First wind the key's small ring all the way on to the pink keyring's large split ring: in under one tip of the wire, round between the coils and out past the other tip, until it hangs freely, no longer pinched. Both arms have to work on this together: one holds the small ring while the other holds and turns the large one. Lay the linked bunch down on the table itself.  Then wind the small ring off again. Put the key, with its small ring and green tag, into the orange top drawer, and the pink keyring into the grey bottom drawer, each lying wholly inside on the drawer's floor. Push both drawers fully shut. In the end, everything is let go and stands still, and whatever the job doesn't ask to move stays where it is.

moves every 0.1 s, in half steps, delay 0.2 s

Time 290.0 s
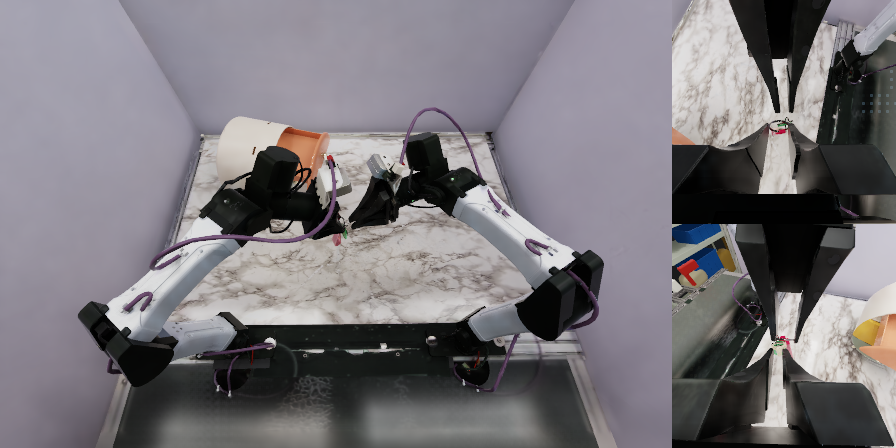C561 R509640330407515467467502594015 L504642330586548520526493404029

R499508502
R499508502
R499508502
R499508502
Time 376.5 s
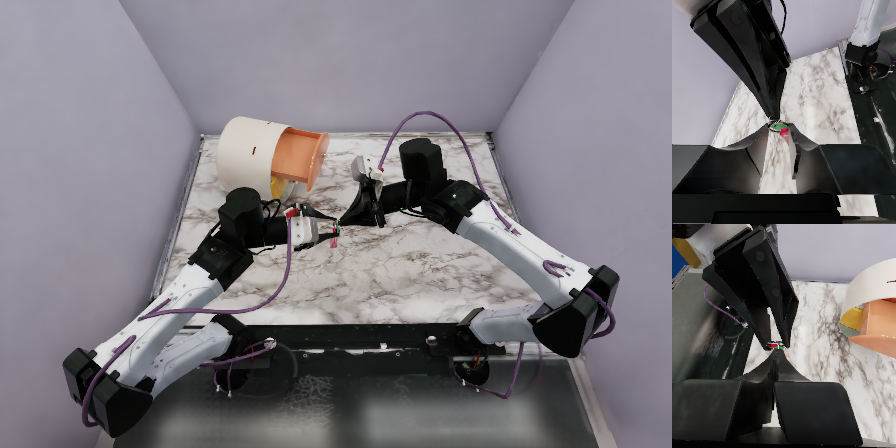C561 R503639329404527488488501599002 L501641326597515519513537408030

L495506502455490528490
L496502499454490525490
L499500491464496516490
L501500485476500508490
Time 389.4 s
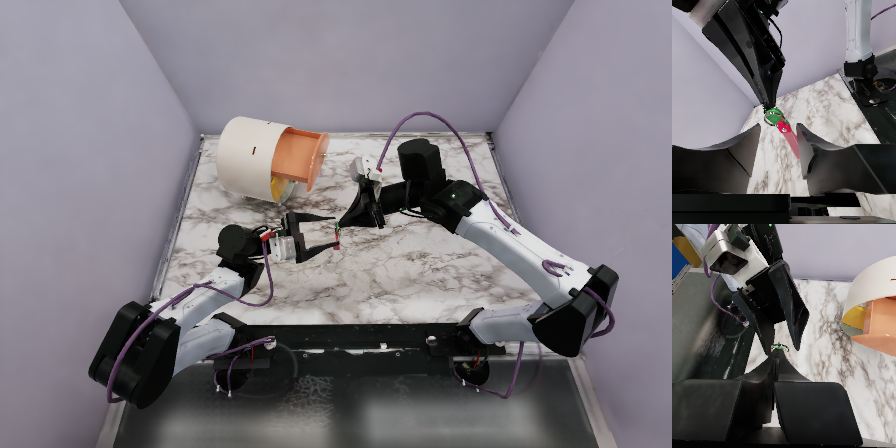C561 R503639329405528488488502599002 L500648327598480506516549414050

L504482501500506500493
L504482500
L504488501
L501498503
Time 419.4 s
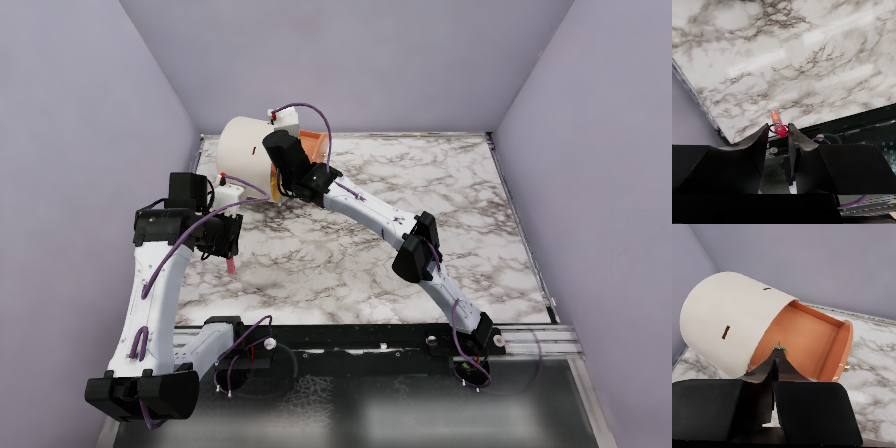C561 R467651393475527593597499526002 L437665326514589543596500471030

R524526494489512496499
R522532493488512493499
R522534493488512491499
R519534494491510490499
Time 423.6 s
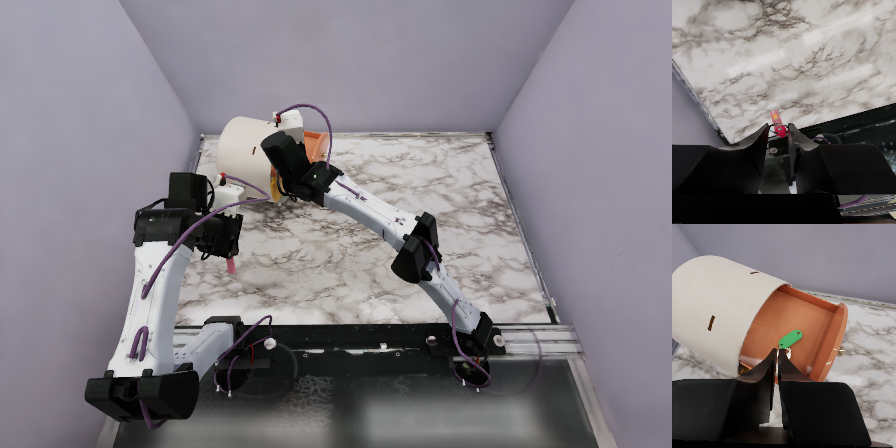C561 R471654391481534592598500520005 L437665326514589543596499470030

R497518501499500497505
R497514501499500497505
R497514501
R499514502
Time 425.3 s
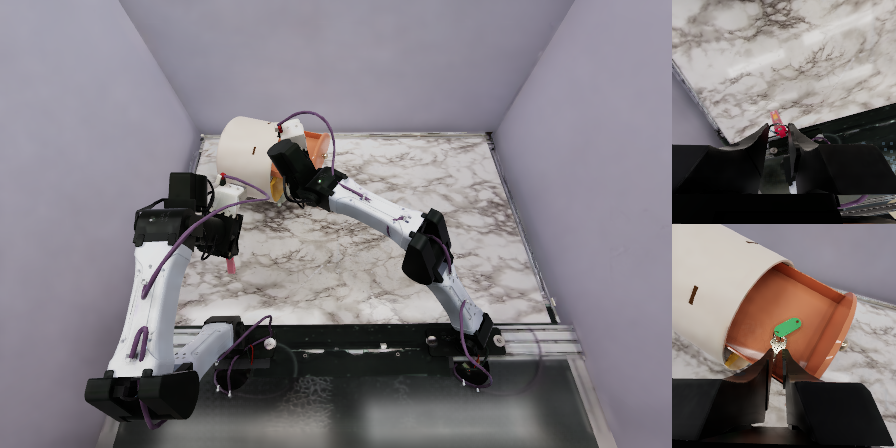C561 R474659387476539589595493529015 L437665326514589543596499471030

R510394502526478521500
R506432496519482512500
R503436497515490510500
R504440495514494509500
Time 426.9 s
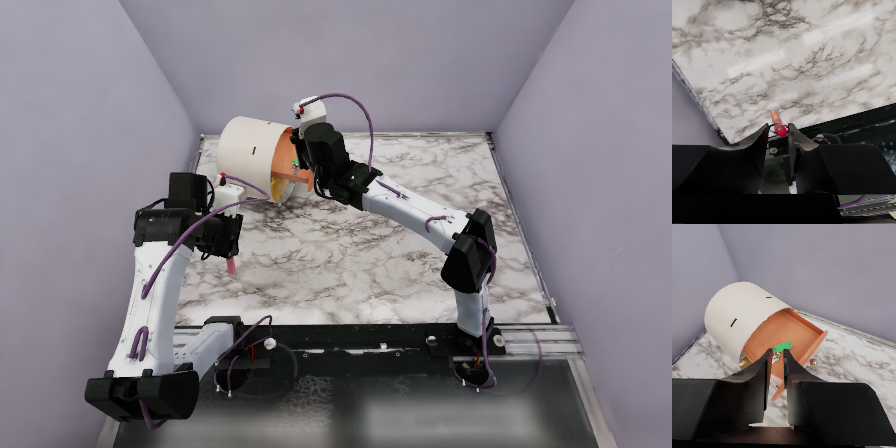C561 R479638387458518589590500543017 L437665326514589543596499471030

R497516501
R497516501
R497514501
R497512501
R497510503
R497508503
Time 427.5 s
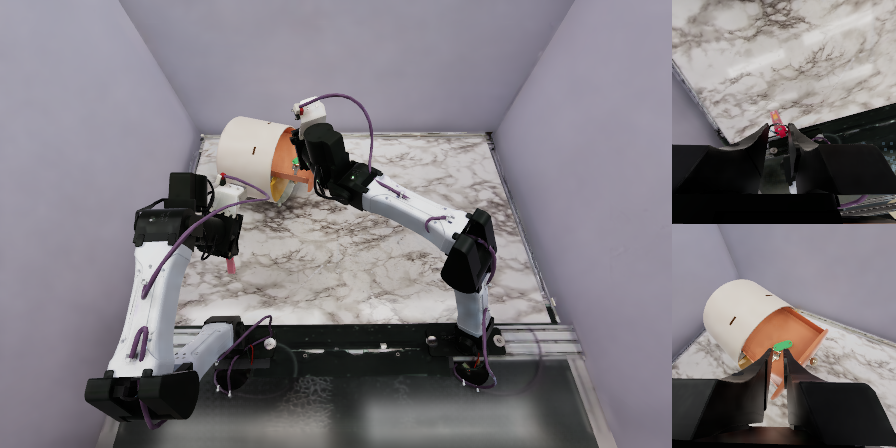C561 R479639387458520588590499543017 L437665326514589543596499471030

R497506501
hold
R500494500
R500492500
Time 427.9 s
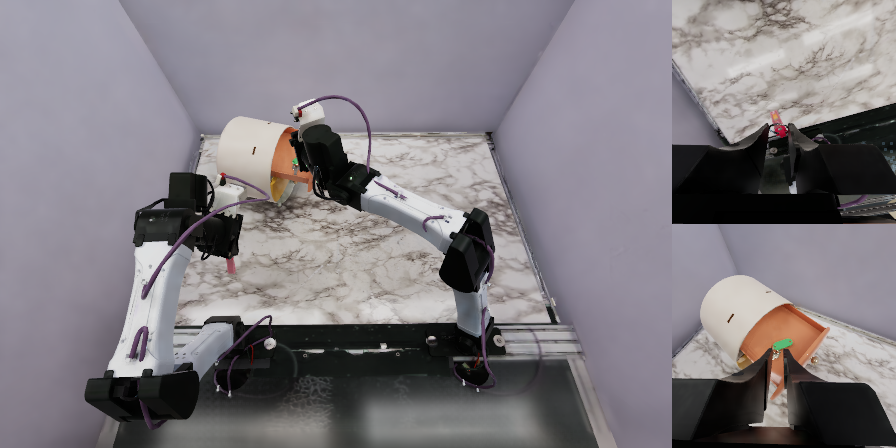C561 R479641387458521588590498543017 L437665326514589543596499471030

R500494500
R500494500
R500494500
R500494500
R500494500
R500494500
R523492500505484504505
R546494503507468505505
R570490501511454506508
R579456500518446513505
R572438495523440517508
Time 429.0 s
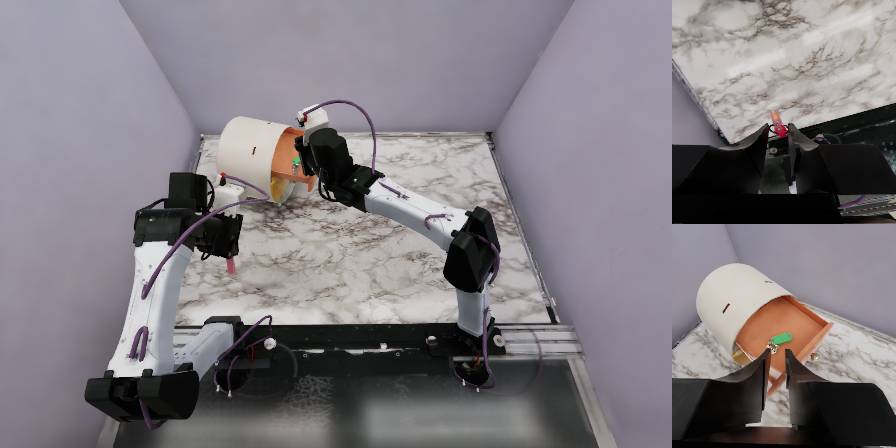C561 R482647388452525584587499550022 L437665326514589543596499471030

R562450494523436517505
R543480495524432516506
R529506496522430515500
R511504489521444512500
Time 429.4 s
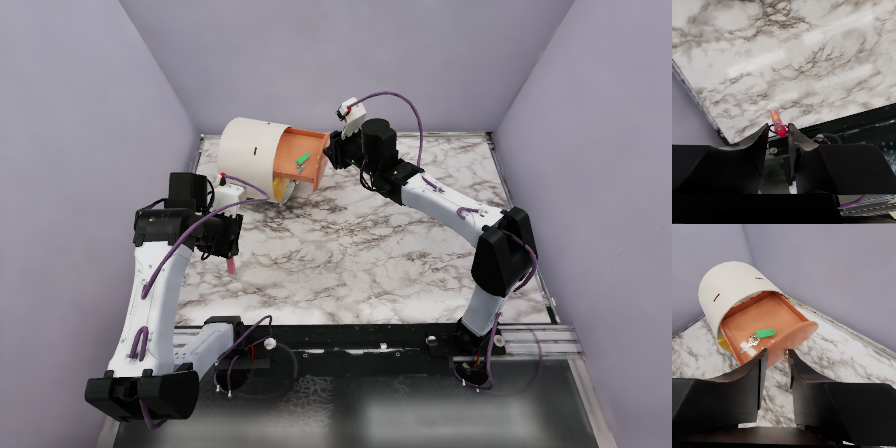C561 R498646392434519573575504566031 L437665326514589543596499471030

R495512490520452510500
R481534493517458506500
R465556495514466503500
R460570498508478501500
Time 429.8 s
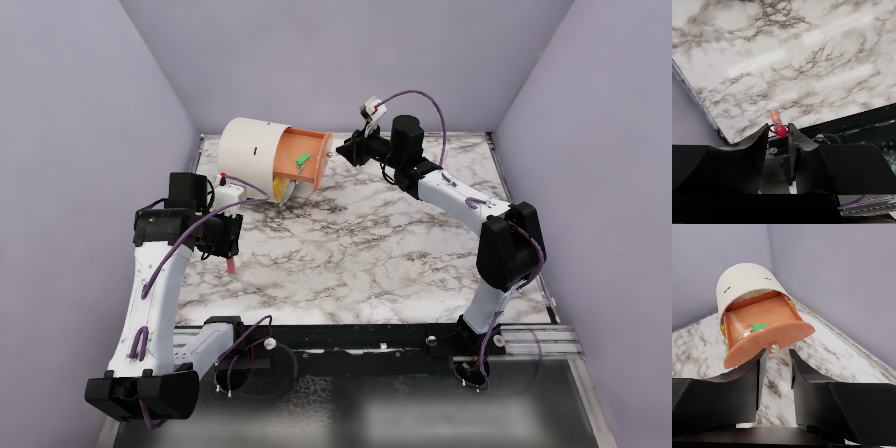C561 R504647395419509558559505581033 L437665326514589543596499471030

R459552501507488498500
R454524502509492499500
R454502502510494502500
R449486504512496502500
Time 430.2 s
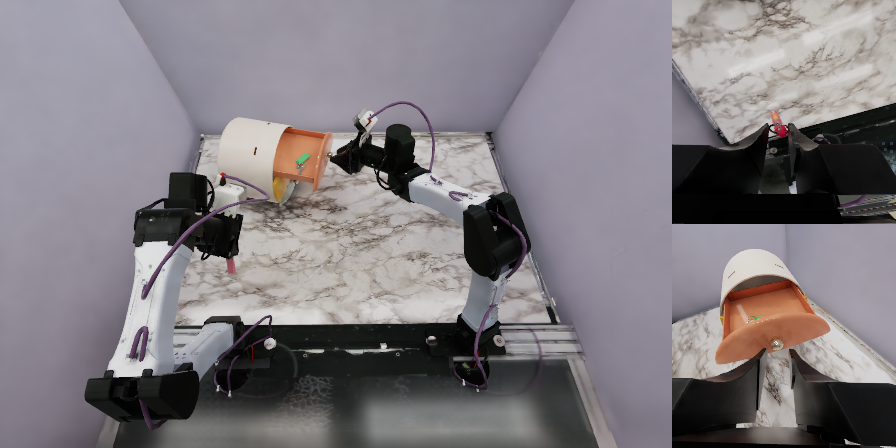C561 R500658396414509550551506586033 L437665326514589543596499471030

R450478509514498503500
R450474513512500502500
R440476516512500502500
R432480517510500502500
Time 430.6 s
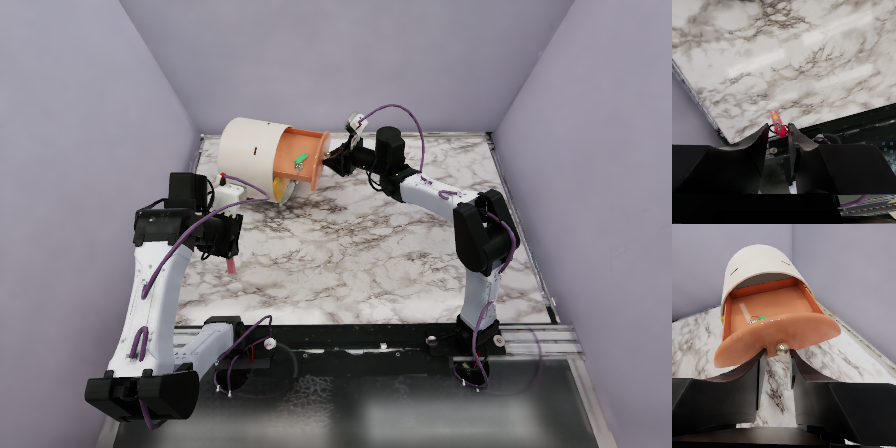C561 R494660396412509547548505588033 L437665326514589543596499471030

R426486519507502498500
R425494517
R430498516
R439500513
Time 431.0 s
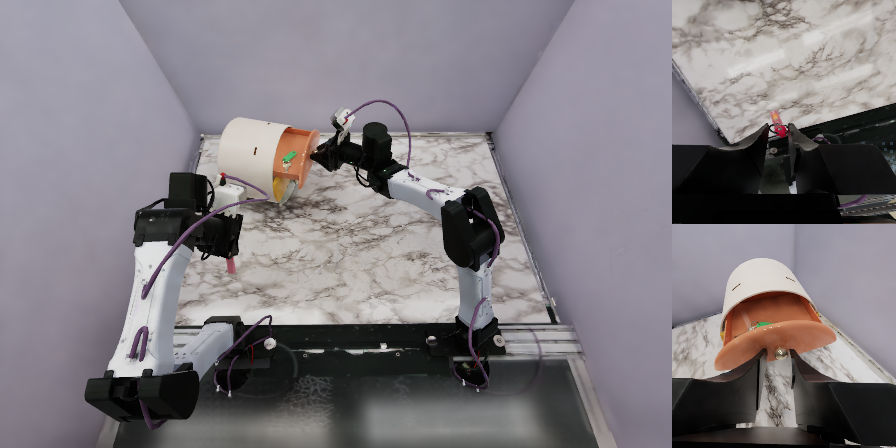C561 R484657399412506547547503588033 L437665326514589543596499471030

R453502512
R460502508
R467502509
R469500508
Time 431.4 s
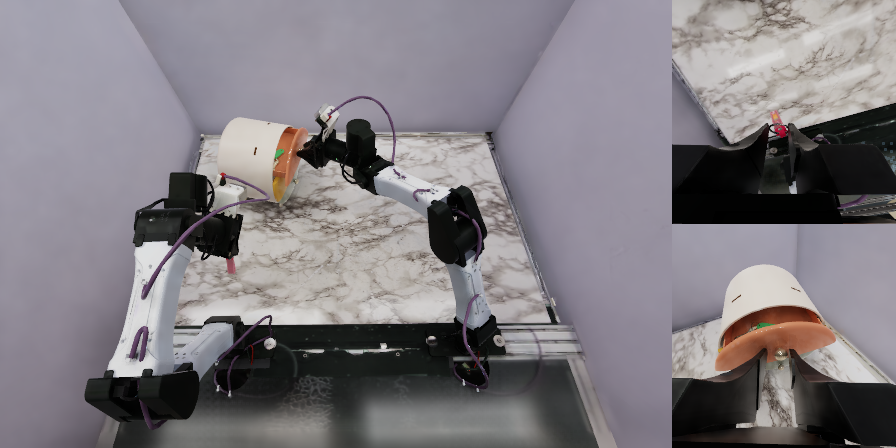C561 R476657401412506547547503588033 L437665326514589543596499471030

R474502505
R475502503
R476502502
R473502503
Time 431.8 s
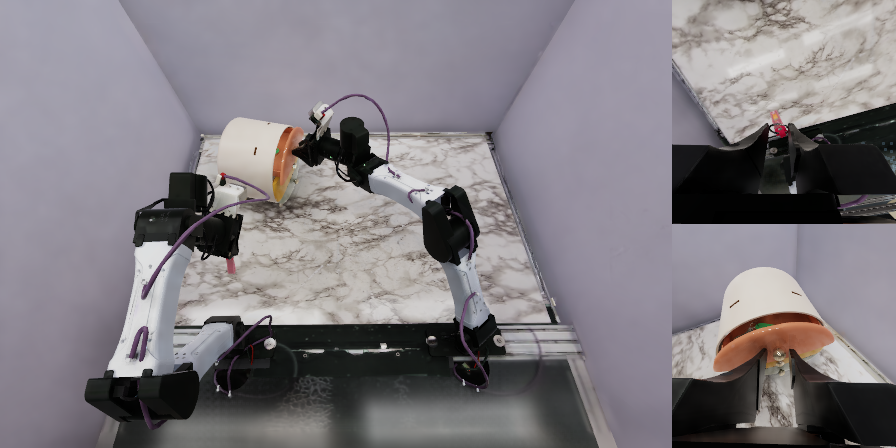C561 R472656402412506547548503588033 L437665326514589543596499471030

R473502503
R478502500
R484502498
R488502498
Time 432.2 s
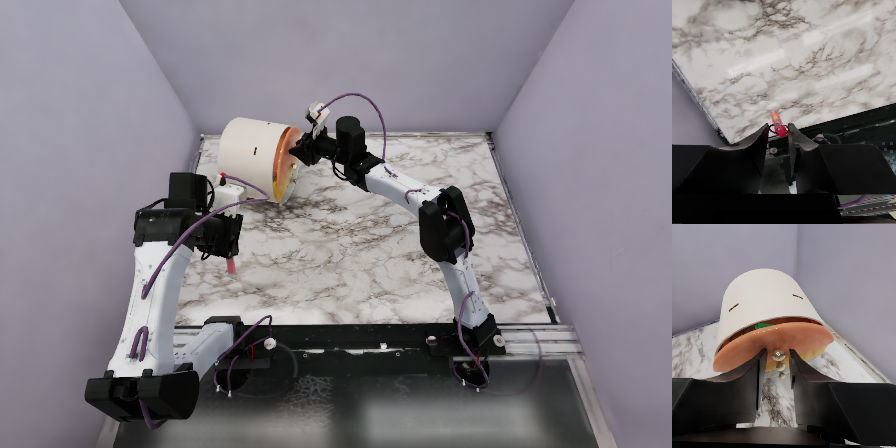C561 R470656403412506548548503588033 L437665326514589543596499471030

R488502498
R488502498
R490502498
R493502497
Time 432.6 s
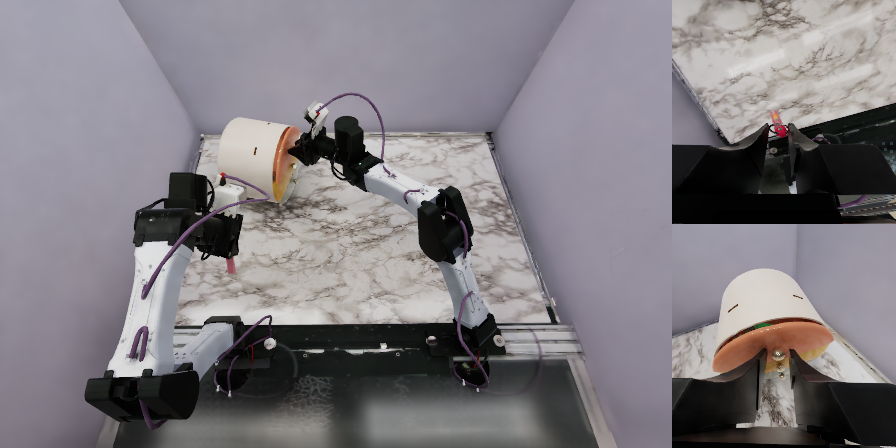C561 R470657403413507548548503587033 L437665326514589543596499471030

R494502498
hold
hold
hold
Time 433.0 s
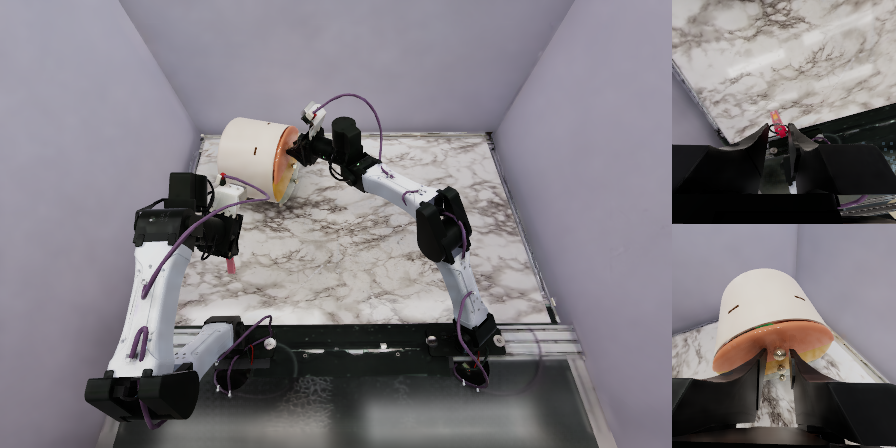C561 R468657403413507549549501587033 L437665326514589543596499471030

hold
R497500501
R493500502
R490500503
R489500502
R493500502
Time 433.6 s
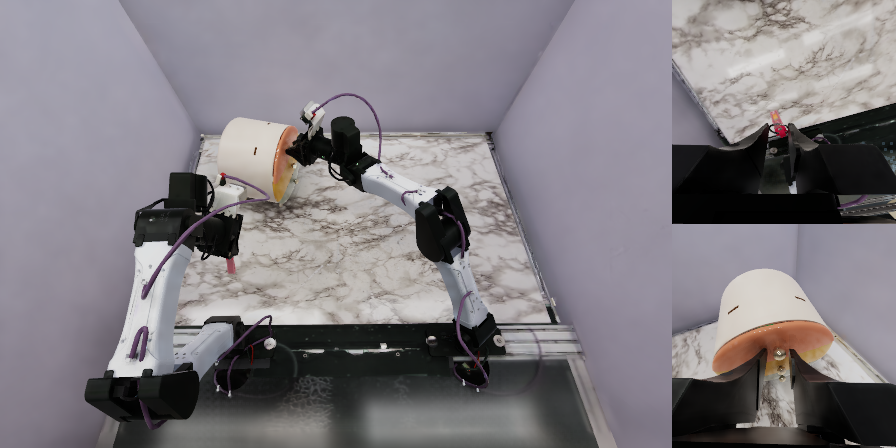C561 R468657403413507548548501587033 L437665326514589543596499471030

hold
hold
hold
R514500490
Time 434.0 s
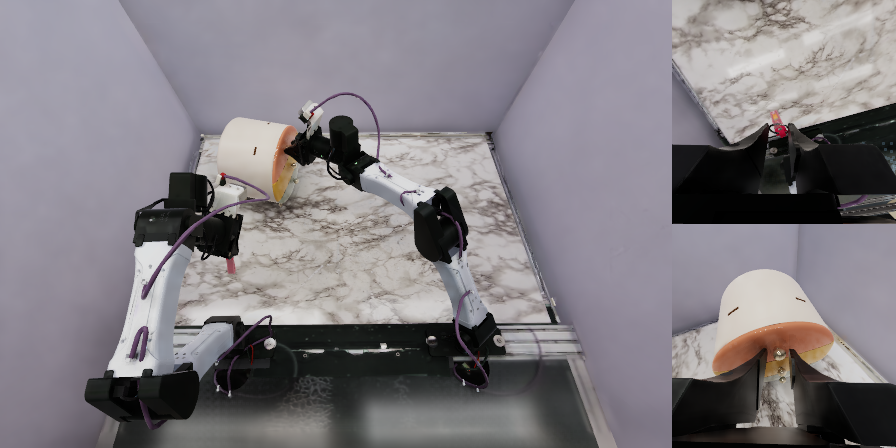C561 R467657403413507548548501588033 L437665326514589543596499471030

R531500482
R545514477
R557510473
R560490484509500505500
R555478495514500508500
R554480505516500508500
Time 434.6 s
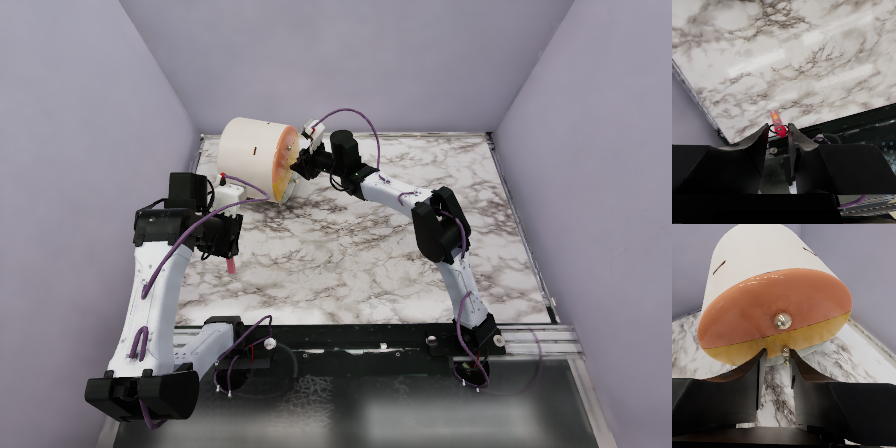C561 R470671399413517547548505587033 L437665326514589543596499471030

R548502508513498505500
R543520506509498504500
R533518504509496504500
R520532503506496500500
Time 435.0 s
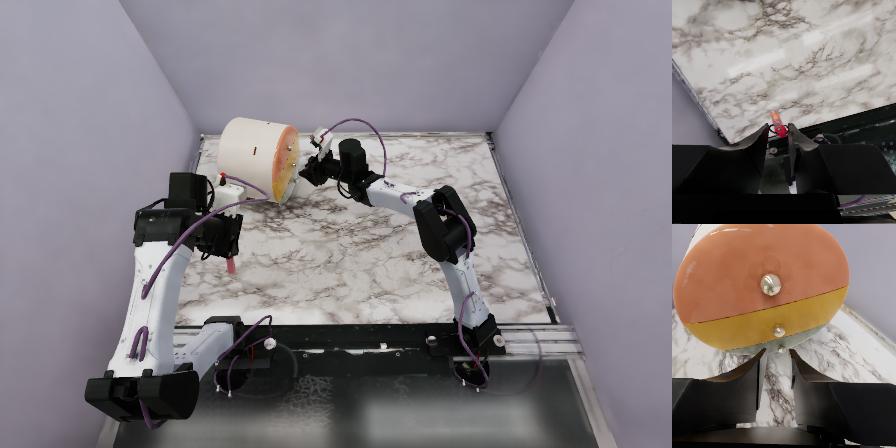C561 R476678399414517548550504587033 L437665326514589543596499471030

R511546504503496497500
R505560504500498494500
R506552502498498495500
R503540503500498496500
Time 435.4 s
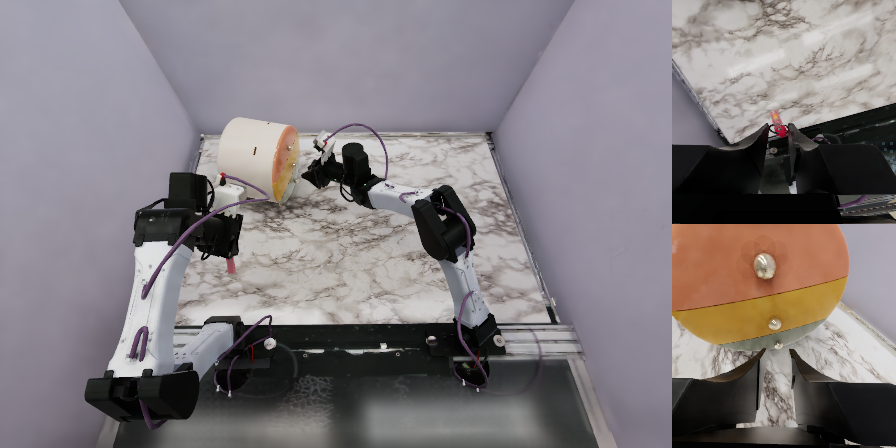C561 R477682400414517548549502587033 L437665326514589543596499471030

R506524507501498498500
R503518508
R502514507503500499500
R501508509
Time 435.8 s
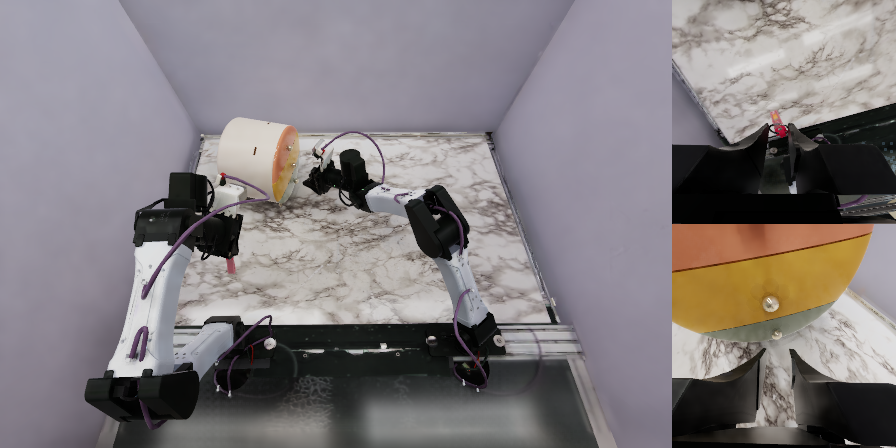C561 R477691400415522547549502587033 L437665326514589543596499471030

R499500508504500500500
R497498507
R497502507503498499500
R500504506
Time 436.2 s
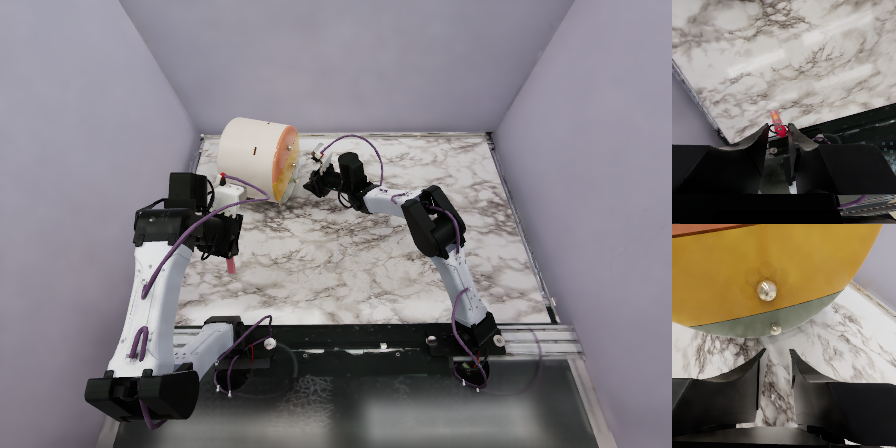C561 R477694400415523547549502587033 L437665326514589543596499471030

R502500505
R506498502
R506496502
R506494502
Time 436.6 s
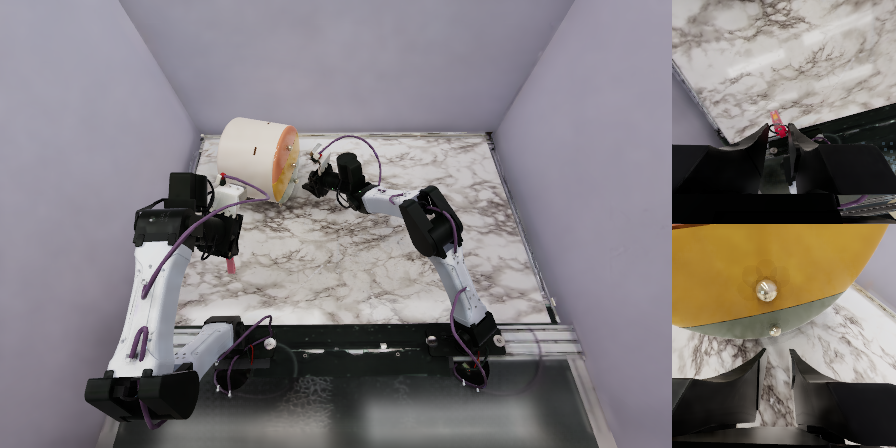C561 R476696401415524547548501588033 L437665326514589543596499471030

R506494502
R506494502
R506494502
R506494502
R504494501
R502494501
R501494498
R501494498
R501494498
R501494498
R501494498
R501496498
R499496497
R501496498
R489492502
R479490505
R472486506
R474486512
R473502509
R474522505
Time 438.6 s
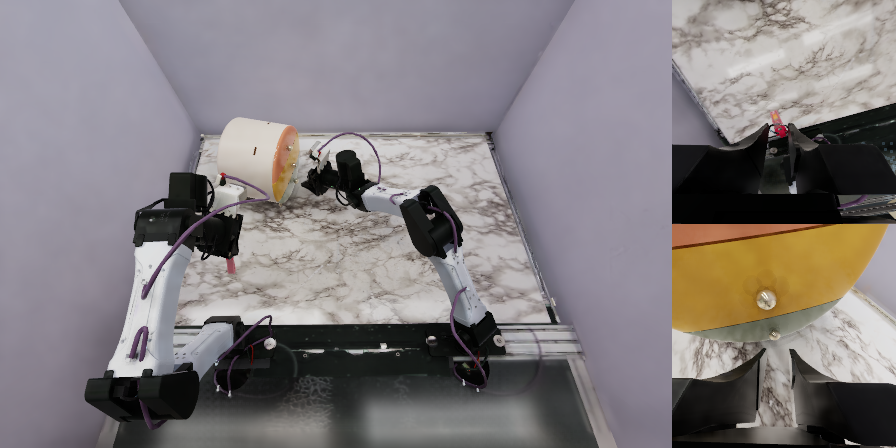C561 R475693402414522546548501588033 L437665326514589543596499471030

R479532505494502498500
R480542507494504498500
R480544507493504497500
R482540508494504498500
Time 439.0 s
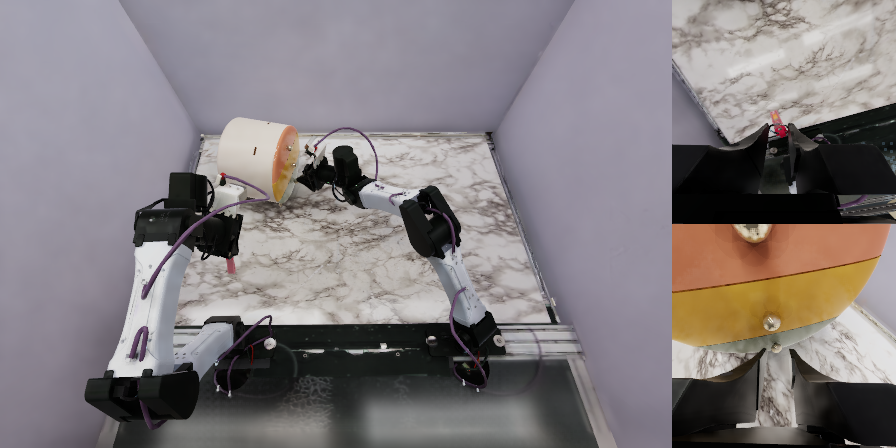C561 R472689403413520546547499588033 L437665326514589543596499471030

R485534507494504498500
R490532505494504498500
R492530505494504498500
R492532505494504498500
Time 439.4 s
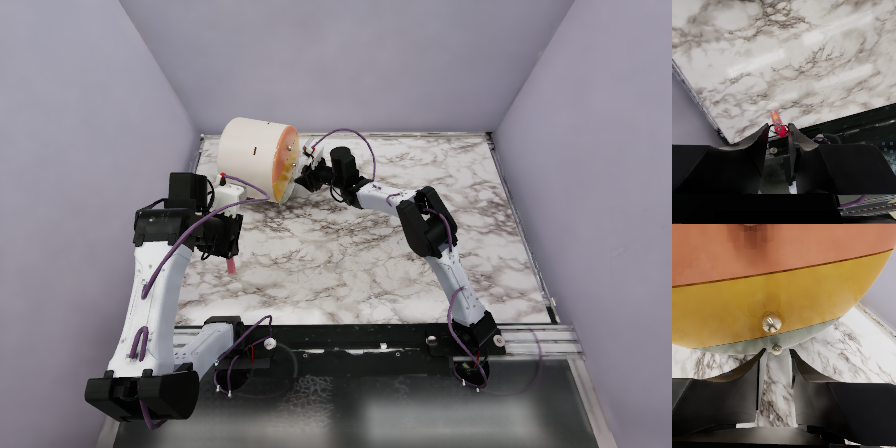C561 R470691403413521545546500589033 L437665326514589543596499471030

R492532503494504498500
R495532502494504498500
R496524499494504498500
R498508499
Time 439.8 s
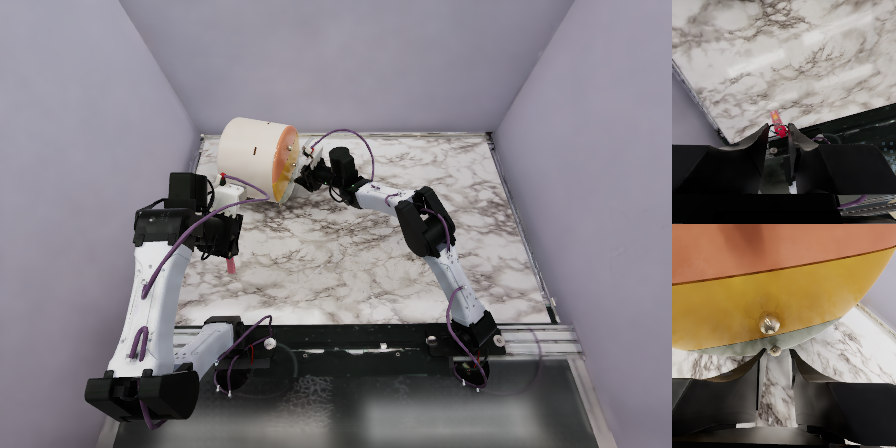C561 R470693404414521546547500588033 L437665326514589543596499471030

R499494502
R501490503
R501490503
R501490503
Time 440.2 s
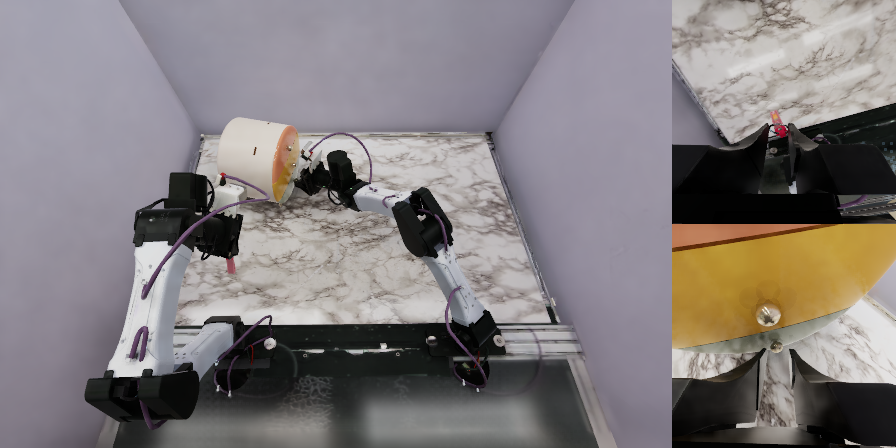C561 R469696403415524547548501588033 L437665326514589543596499471030

R499490502
R499490502
R499492502
R500494500
R502496501
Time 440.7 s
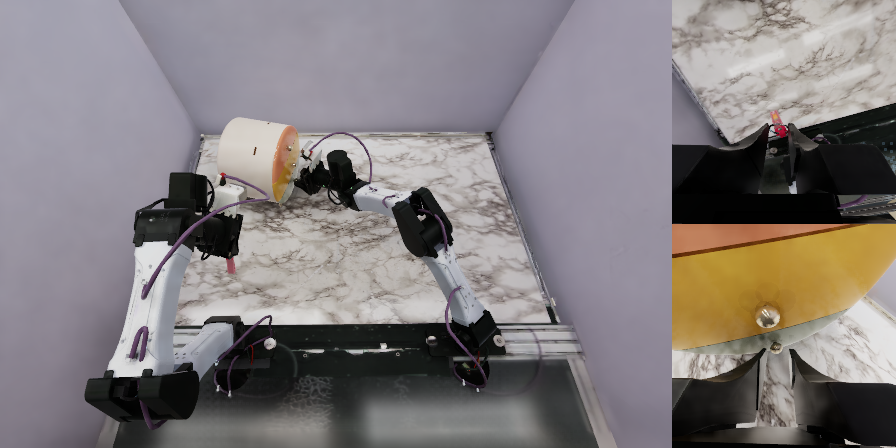C561 R469695404415523547549501587033 L437665326514589543596499471030

R502496501
R495496502
R489498502
R489498502
R491506501501500498493
R495520496497500497493
R496526494495498496495
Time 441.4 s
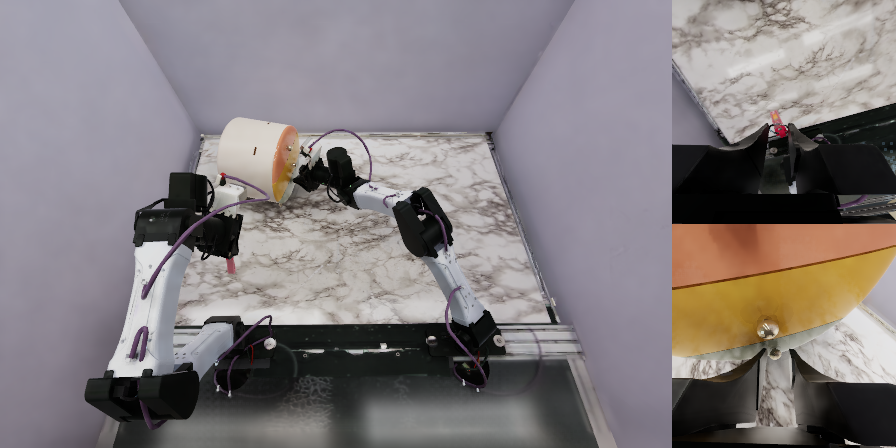C561 R468692405414521547549500587032 L437665326514589543596499471030

R498526495
R498524495
R498526495
R498520495497500497494
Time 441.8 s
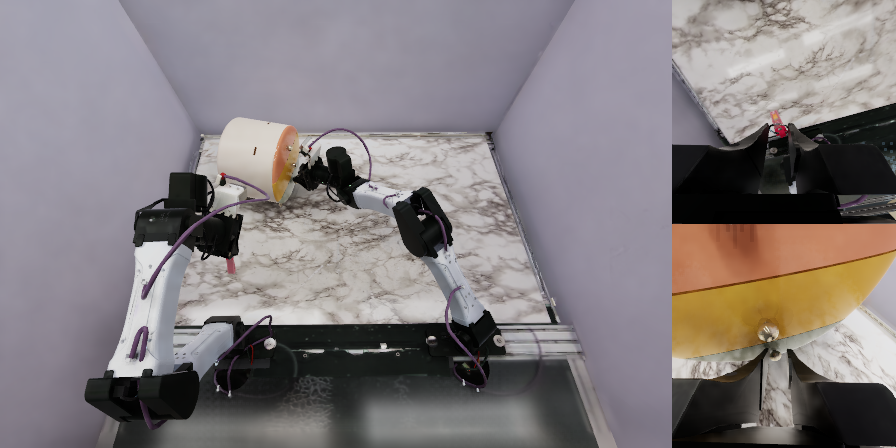C561 R468692405414521547549500587027 L437665326514589543596499471030

R498512495499500497494
R499504497500500500495
R502504501
R505502504
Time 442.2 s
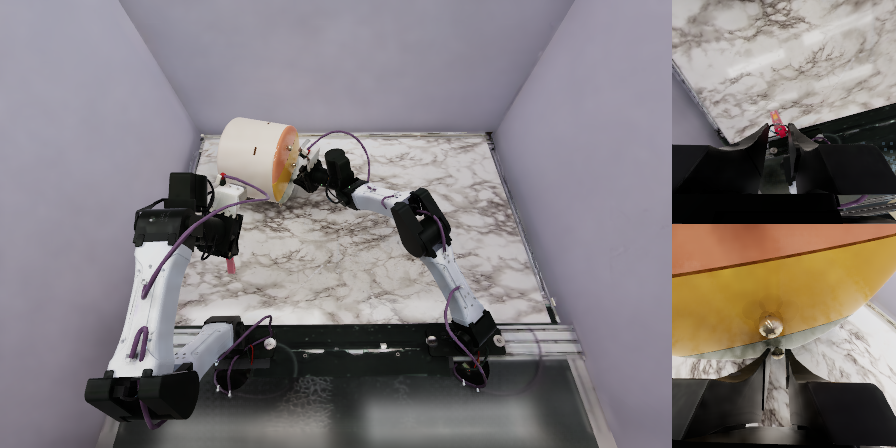C561 R467694404414523546548501588021 L437665326514589543596499471030

R505502504
R505500504500500500493
R503500503502500501493
R504500501500500500495
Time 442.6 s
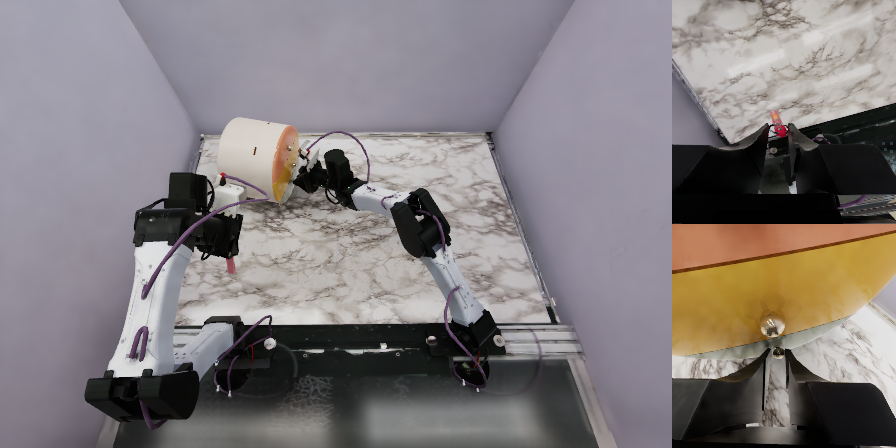C561 R467695404414523546548501588020 L437665326514589543596499471030

hold
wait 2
R500500500500500500492
R498500499500500500492
R500500500500500500493
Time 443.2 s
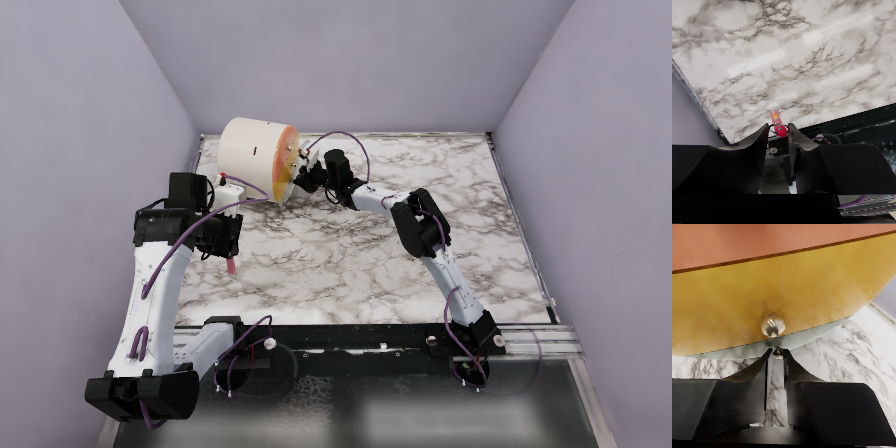C561 R467695403414523546548502588017 L437665326514589543596499471030

hold
hold
hold
hold
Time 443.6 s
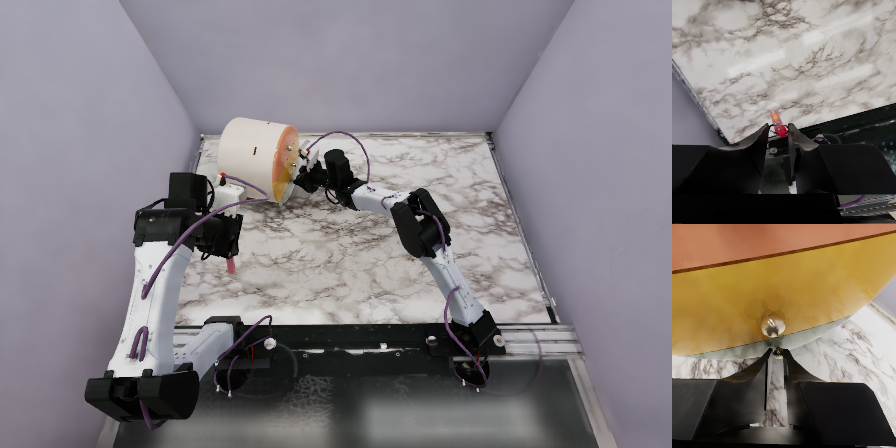C561 R467695403414523546548502588017 L437665326514589543596499471030

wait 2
R508500497
R517500496
R531500491
R545500487
R564500484
R572500480496500494490
R576500480496500494490
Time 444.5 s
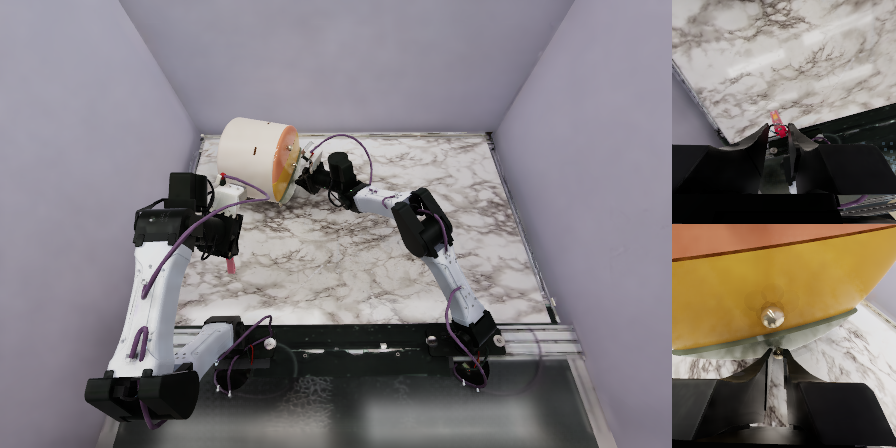C561 R470695403414520547548501588017 L437665326514589543596499471030

R577500478496500494490
R572500478495498496490
R565498480
R552498481
